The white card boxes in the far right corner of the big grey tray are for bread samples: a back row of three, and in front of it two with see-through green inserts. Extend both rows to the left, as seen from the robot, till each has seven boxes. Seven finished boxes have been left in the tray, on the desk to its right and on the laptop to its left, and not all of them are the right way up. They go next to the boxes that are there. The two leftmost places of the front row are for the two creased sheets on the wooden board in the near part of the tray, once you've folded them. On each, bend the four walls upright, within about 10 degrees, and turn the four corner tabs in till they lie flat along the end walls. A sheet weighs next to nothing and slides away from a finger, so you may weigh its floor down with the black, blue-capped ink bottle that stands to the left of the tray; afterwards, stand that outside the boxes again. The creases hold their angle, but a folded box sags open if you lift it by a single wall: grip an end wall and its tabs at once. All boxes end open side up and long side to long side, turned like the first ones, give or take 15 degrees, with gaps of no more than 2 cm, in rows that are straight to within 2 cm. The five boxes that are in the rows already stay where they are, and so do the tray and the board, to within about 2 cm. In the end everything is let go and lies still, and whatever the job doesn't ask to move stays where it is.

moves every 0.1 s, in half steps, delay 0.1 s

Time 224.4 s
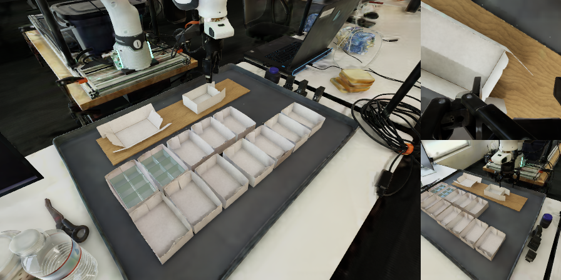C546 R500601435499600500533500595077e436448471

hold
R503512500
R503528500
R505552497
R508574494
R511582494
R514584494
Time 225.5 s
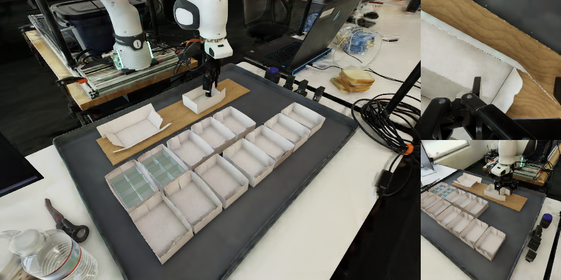C546 R500616433498600500532500595077e450455465

R513496498500508494485
R513490498500514494485
R510488492498534496471
R506488487498556496481
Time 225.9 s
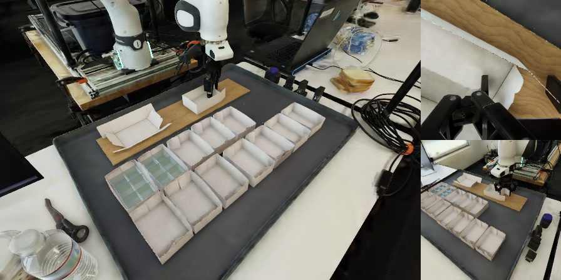C546 R501616433498600501535500594062e451455464

R502490486498566496465
R499490489500570497474
R498494496500558497467
R497496503501546499478
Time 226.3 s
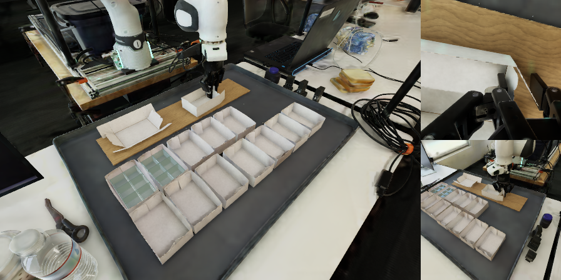C546 R500616428499600500561500580027e451455465

R500496508500530500477
R501496511500520500488
R502498513500512500491
R501498514501508499500
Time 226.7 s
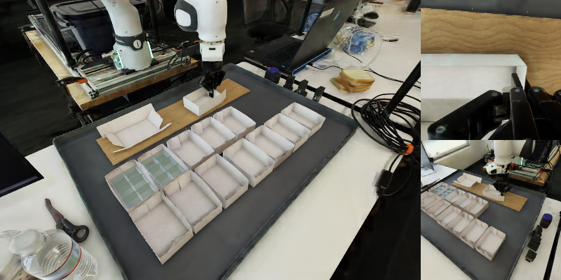C546 R500615427500600500570501571002e451455465

R499498513501508499500
R501498511501508499500
R501498511
R499498510
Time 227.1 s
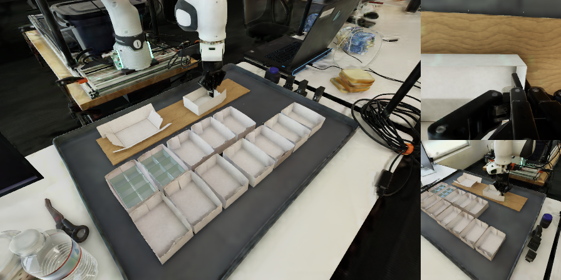C546 R500615428500600500572500569002e452455466

R496498507
R495498503
R496498502500500500524
R496498502500500500524
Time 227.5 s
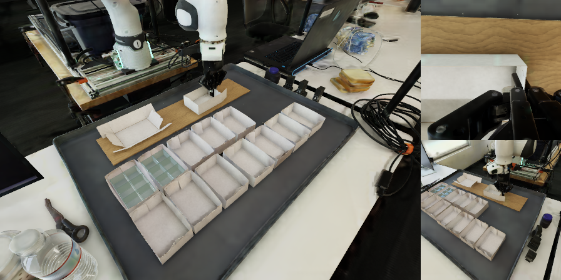C546 R501615429500600500573500568003e452455466

R496498502500500500521
R499496499500500500511
R500496497
R501496499
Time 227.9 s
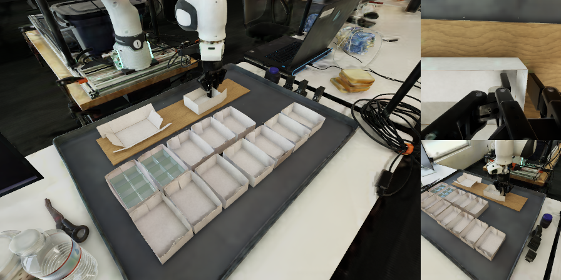C546 R500615429500600500573500568026e452455466

R503496500
R503496500
hold
hold
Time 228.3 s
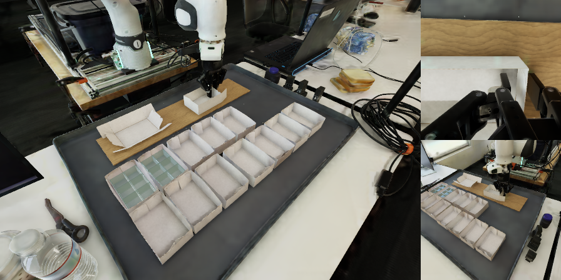C546 R500615429500600500573500568026e451455467

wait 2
R499488501
R500474500
R500440500
R499412501
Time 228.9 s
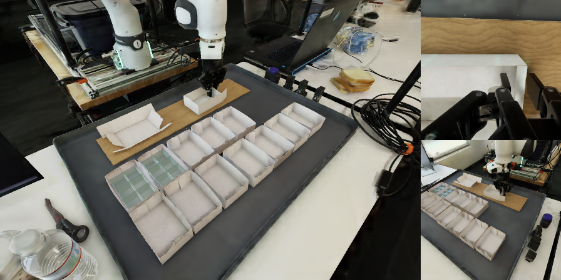C546 R500613429500600500573500568026e449454467

R501414501500506500500
R506426503500514497500
R518454498499536499518
R529478491500556500518
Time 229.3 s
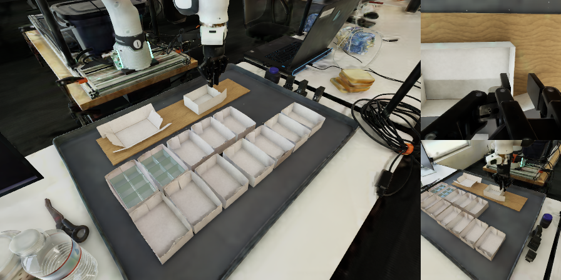C546 R502602428500600500576500564027e440449470

R537496485500566503536
R544504478500568503526
R538508478499550504529
R530512479499534504519
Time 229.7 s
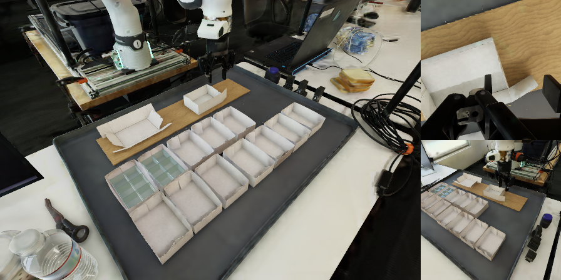C546 R505599428501600501592498538062e438448471

R520516483499518504509
R515516484499510504500
R512516487500506503500
R512514487
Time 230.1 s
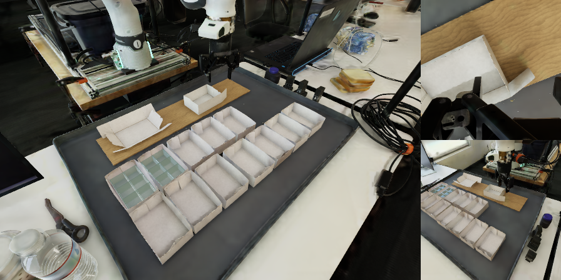C546 R507599427501600500596499529076e440449471

R511512488
R508510491
R504506496
hold
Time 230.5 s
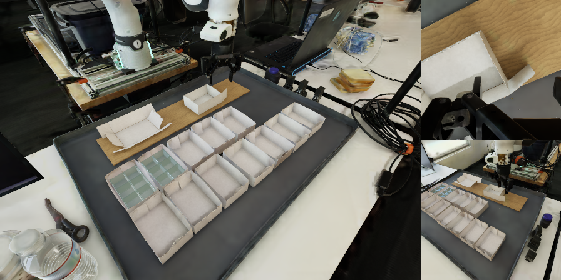C546 R508600426500600500596500527076e443450471

hold
R499496504
R499496504
R499496504
R499496504
R499496504
R499496504
R499496504
R497496503
R499496501
R496496502
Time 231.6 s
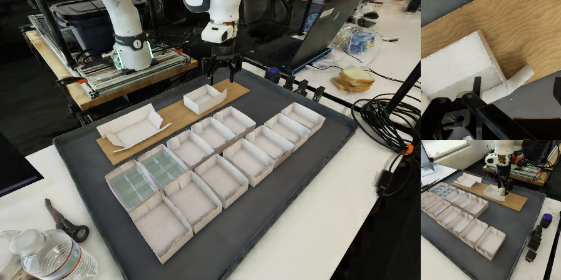C546 R509601426500600500596500527076e444450470

R496498502
R496498502
R496500502
hold
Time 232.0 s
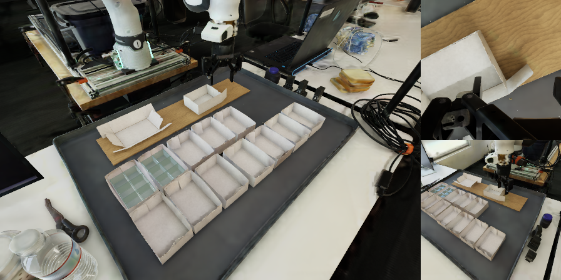C546 R509600426500600500596500527076e443450471

hold
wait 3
R501514496
R503530497
R504556496
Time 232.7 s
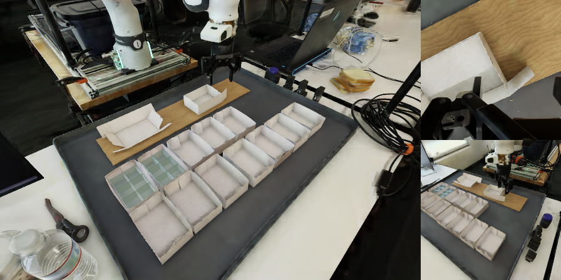C546 R508601427500600501596500527076e444450470

R508580491
R511592485
R512596481494500500500
R513580479494500500500
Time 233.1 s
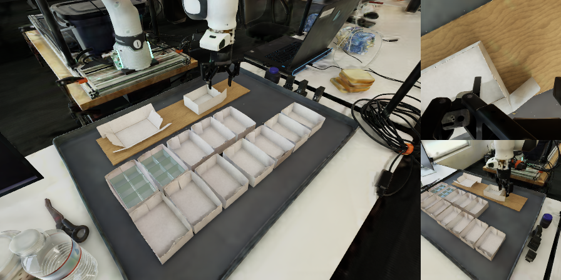C546 R507608428500600503596499527076e448453469

R517562478494500500500
R519540479
R519522482
R516510485494494497486
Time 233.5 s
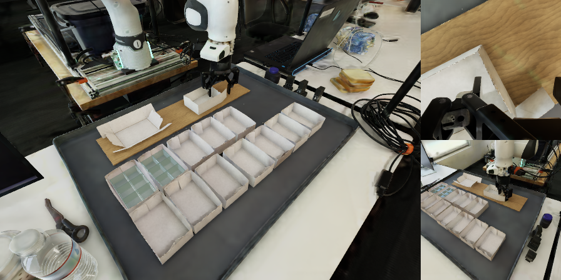C546 R507615427499600502596500527076e455457467

R512506487494490497486
R502504489496468499472
R494504489496448499482
R488502486497438497465
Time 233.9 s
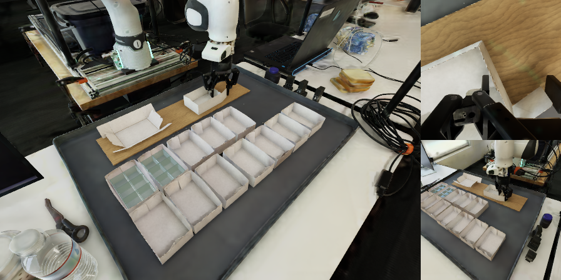C546 R508615427499600502594500535056e455457467

R482502484497434497475
R485500484496446496468
R488500486496458496478
R494500492494474497474
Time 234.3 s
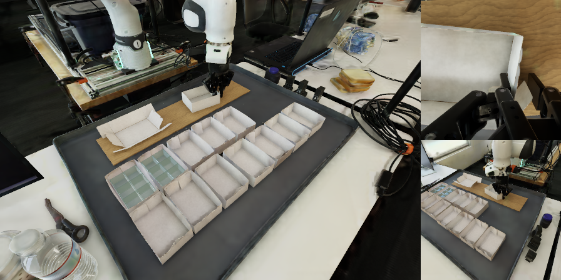C546 R505615425499600502579500561023e454457465

R498500496494484497481
R503502497494490497491
R503502497497494497500
R503502497497496497500
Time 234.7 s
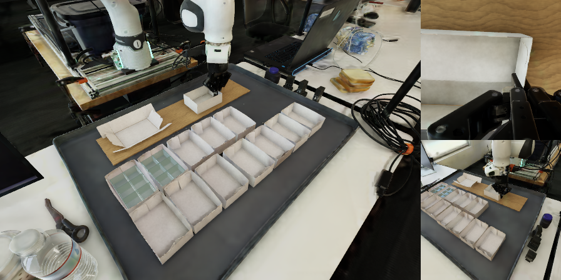C546 R505615425499600502574500567002e453456464

R503502494
R501502496
R500502497
hold
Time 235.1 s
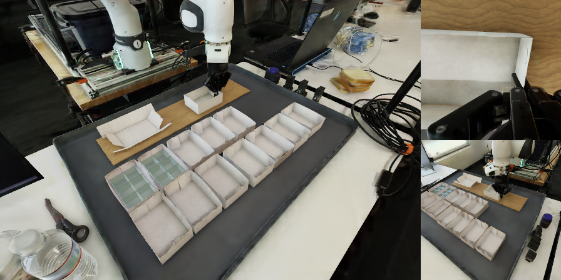C546 R505615425500600501573500568002e453456464

hold
R500502497499500501514
R500502497499502501512
R500502497500502500510
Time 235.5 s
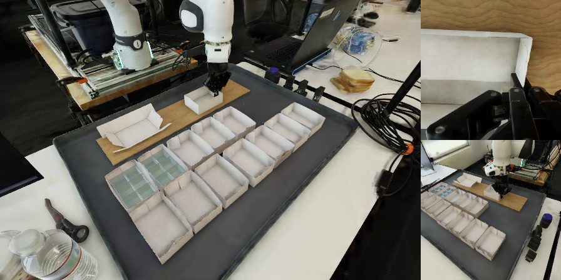C546 R505615425500600500573500569009e452456464

hold
hold
hold
hold
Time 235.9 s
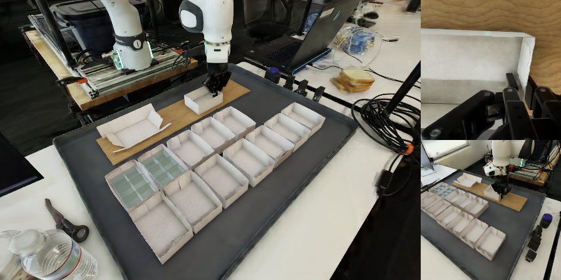C546 R505615424500600500573500568014e452456464

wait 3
R496492507
R491484513
R488480516
R488478516
R491478513500500500486
R493480510500500500486
R495484509500498500489
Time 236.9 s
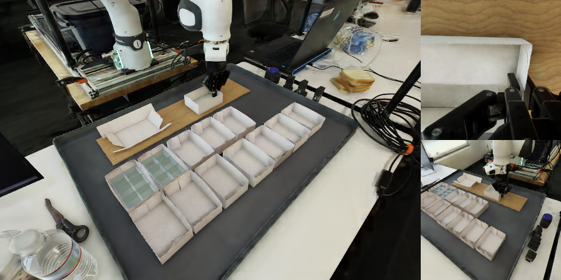C546 R504614425500600500574500568006e451456464

R496486507
R495488506
R495488506
R495488506
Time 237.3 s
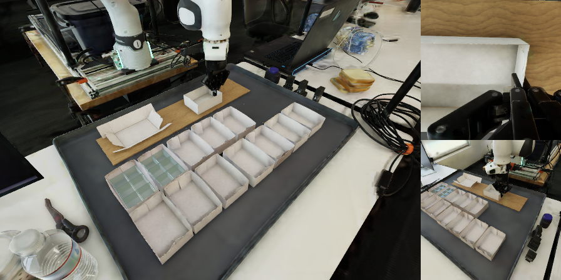C546 R503613426500600500574499568002e451455465

R496490504
R497494503
hold
R497488500
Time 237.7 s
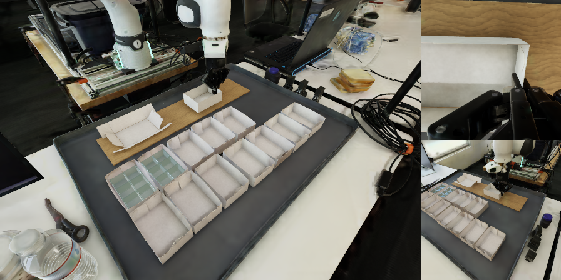C546 R503612426501600500573499568002e449454466

R499474501
R500464500
R501458501
R500470503
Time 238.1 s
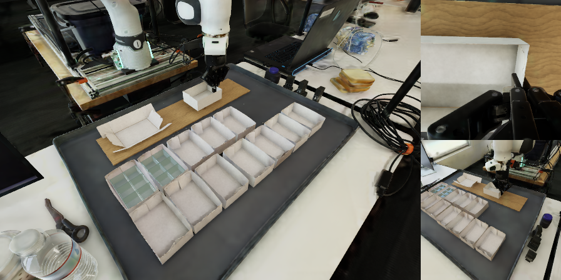C546 R503609426500600500573500569002e447453467

R500482503
R500494503
hold
hold
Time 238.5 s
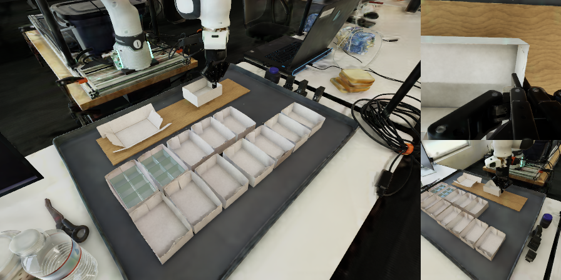C546 R503605426501600500573499569002e443451468

hold
hold
hold
hold
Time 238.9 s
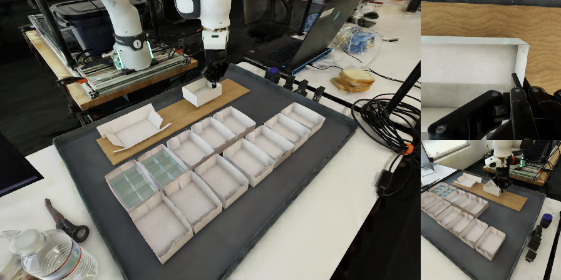C546 R503606427500600500573499568002e443451468

hold
R503488497
R504474496499498501498
R514458491500480500498
R525444484499464499498
R538454475500436497498
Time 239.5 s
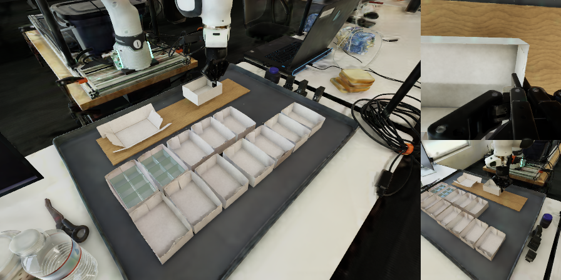C546 R503603426499600500570501571002e442450468

R546468466501416499498
R553484459501402499498
R558496456503396500498
R564506453501392501498
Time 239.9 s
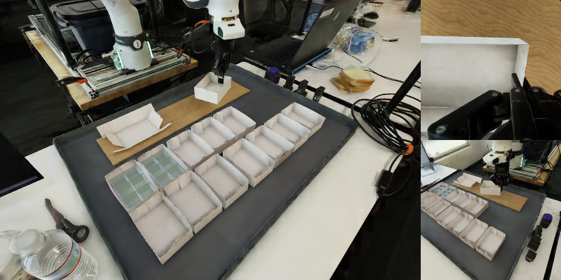C546 R509597423500600499536501593002e440450469

R567514452503392500498
R571516454503390500498
R571518454504390501498
R567518455504396501498
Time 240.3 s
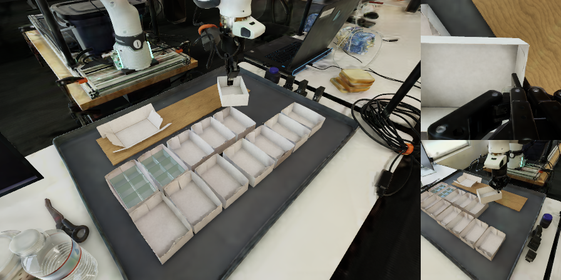C546 R517596417500600499482501598002e444452465

R566516457503404500498
R552534463503426500498
R539550471503446500498
R523572480503468500498
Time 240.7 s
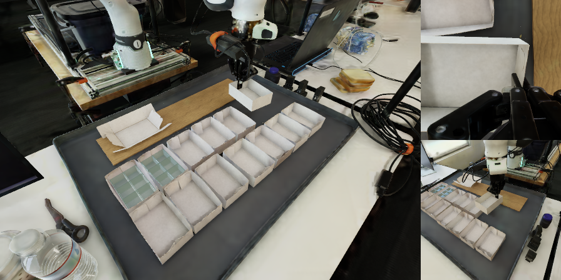C546 R524597412499600499442500581002e449456461

R515590484503480500498
R513590485503488497498
R516588485500492494498
R518564486501494493498
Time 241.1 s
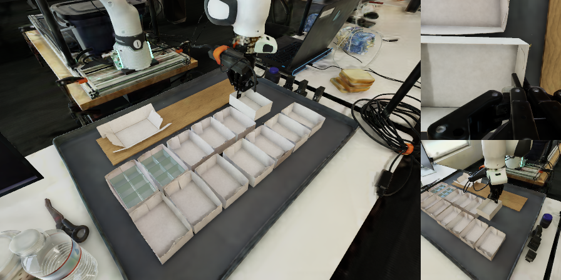C546 R524607411496600500434497575002e455460457

R521542489500496492498
R521522489500496492498
R522512490500496492498
R521510492500496492498
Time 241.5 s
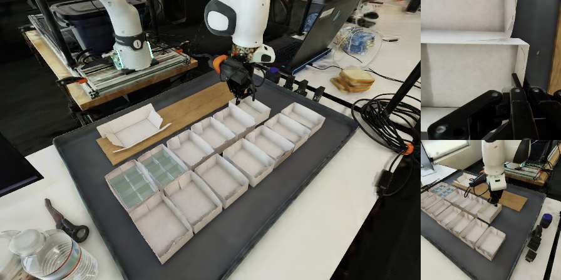C546 R524612410496600500434497575002e458463455

R518510492501496493498
R514512494500498494498
R510512495
R507508498
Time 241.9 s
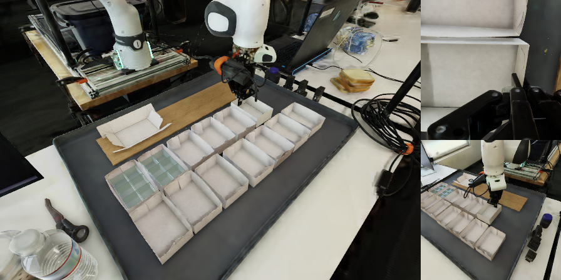C546 R526612409499600500433499574002e458464454

R504504501
hold
hold
hold
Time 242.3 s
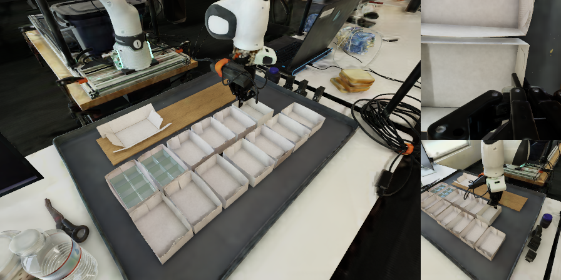C546 R526614409499600500433500574002e459465453

hold
R499498501
hold
R499498501
R499498501
R499498501
R497498503
R499498501
R499498501
hold
R497498503
R497498503
R499498501
hold
R499498501501500501528
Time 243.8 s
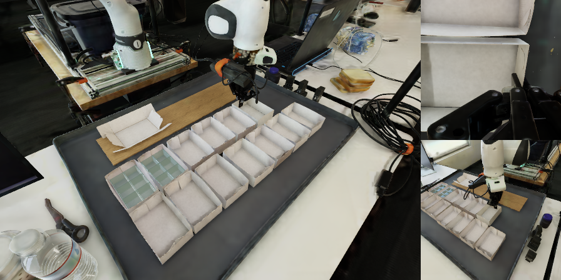C546 R527614409500600500433500574002e459465453

R499498501501500501528
R497498500500500500525
R497498500500500500515
R497498500500500500505
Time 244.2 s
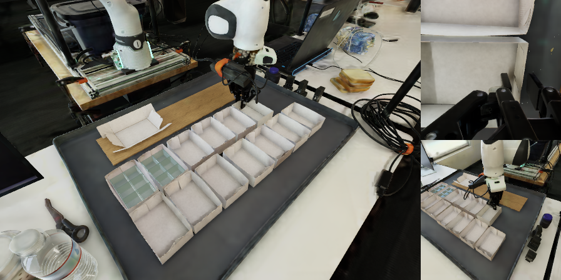C546 R527614409500600500433500574027e459465453

R497498500
R496498502
R496498502
R496498502
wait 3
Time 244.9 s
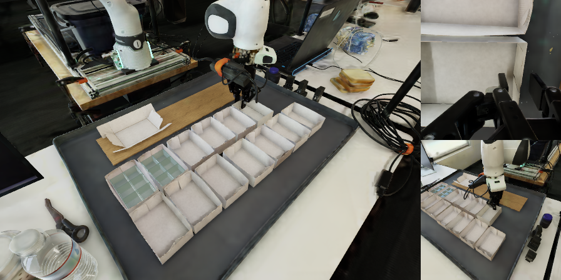C546 R526613409500600500433500574030e458465453

R500486500
R500472500
R496448499501502501500
R489426498501504501500
